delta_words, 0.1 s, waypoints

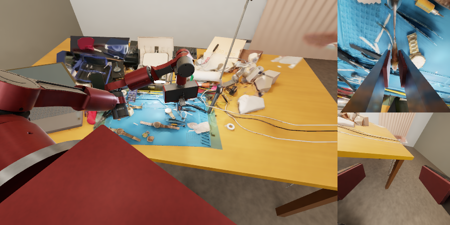R 576 567 2, 57 33 75, 82 -29 -50, 92. L 57 610 569, 0 100 0, -97 0 -24, 11. Base. Head 37 49. Camera 656, 0 75 66, 100 0 0

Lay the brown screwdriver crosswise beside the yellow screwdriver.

R right 0 L near 1 ccw 34 close 11 B500500499 E498499
